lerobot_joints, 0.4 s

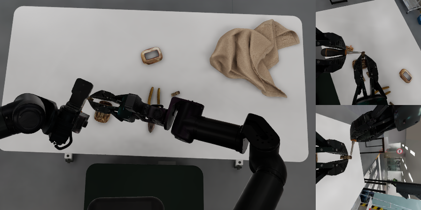R joints -64 -34 101 -96 -60 -9 1, 423 164 158, 27 93 -24, 96 -28 -3, 11. L joints -110 60 -114 -128 146 41 70, 369 202 184, 29 7 -95, -37 -91 -18, 18. Camera 180 -61 1291, 20 0 -98, 2 -100 0
{"right_j1.pos": -64.4, "right_j2.pos": -33.6, "right_j3.pos": 101.2, "right_j4.pos": -96.3, "right_j5.pos": -59.6, "right_j6.pos": -9.5, "right_j7.pos": 1.4, "right_grip.pos": 12, "left_j1.pos": -109.6, "left_j2.pos": 59.6, "left_j3.pos": -114.4, "left_j4.pos": -127.5, "left_j5.pos": 146.1, "left_j6.pos": 41.1, "left_j7.pos": 69.9, "left_grip.pos": 19}

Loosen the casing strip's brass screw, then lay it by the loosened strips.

{"right_j1.pos": -64.3, "right_j2.pos": -33.5, "right_j3.pos": 101.2, "right_j4.pos": -96.3, "right_j5.pos": -59.6, "right_j6.pos": -9.6, "right_j7.pos": 1.7, "right_grip.pos": 0, "left_j1.pos": -109.6, "left_j2.pos": 61.9, "left_j3.pos": -113.8, "left_j4.pos": -126.3, "left_j5.pos": 144.9, "left_j6.pos": 42.6, "left_j7.pos": 65.4, "left_grip.pos": 0}
